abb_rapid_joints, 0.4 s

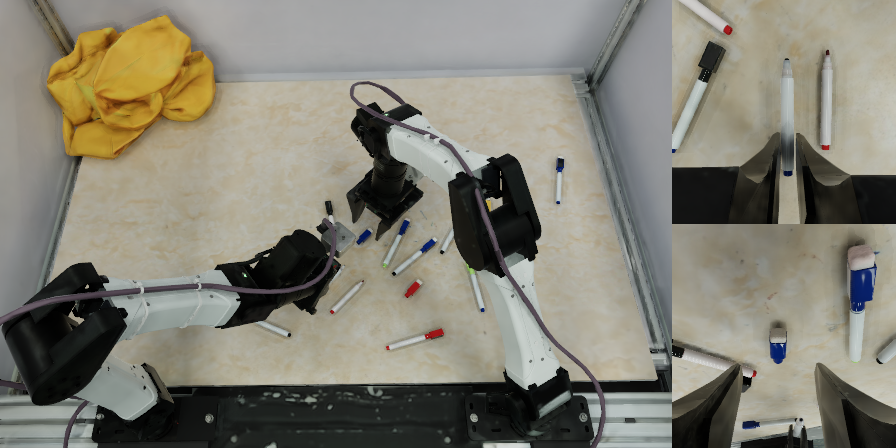R joints 29 132 107 -67 -4 71, 354 -59 40, -6 6 -100, -67 -74 0, 52. L joints -54 86 38 2 -8 -7, 223 31 54, 51 -48 -72, -68 -73 0, 8. Camera -162 -22 975, 48 3 -87, 0 -100 -3
T_ROB_R: MoveAbsJ [29.0,131.5,107.3,-66.8,-3.9,70.8], vmax, fine, tool0;
T_ROB_R: g_MoveTo 51.7;
T_ROB_L: MoveAbsJ [-54.0,86.0,38.0,1.9,-7.9,-7.1], vmax, fine, tool0;
T_ROB_L: g_MoveTo 7.8;

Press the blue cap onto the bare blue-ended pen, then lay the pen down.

T_ROB_R: MoveAbsJ [30.0,133.0,105.2,-63.7,-3.6,72.7], vmax, fine, tool0;
T_ROB_R: g_MoveTo 52.3;
T_ROB_L: g_MoveTo 0.0;
